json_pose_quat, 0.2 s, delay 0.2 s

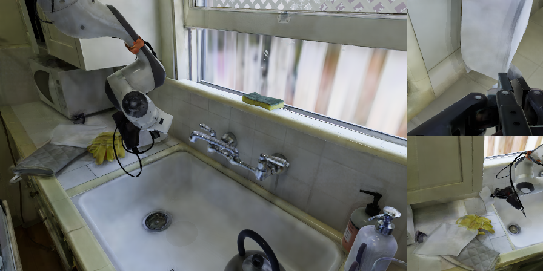R 595 271 122, 47 66 -59, 0 67 74, 9. Camera 169 -542 554, 58 67 -47, 76 -65 1
{"arm": {"position": [0.595, 0.271, 0.122], "rotation": [0.223, 0.097, 0.886, 0.396], "gripper": 0.009}}

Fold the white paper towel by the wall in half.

{"arm": {"position": [0.596, 0.322, 0.106], "rotation": [0.236, 0.082, 0.916, 0.315], "gripper": 0.000}}
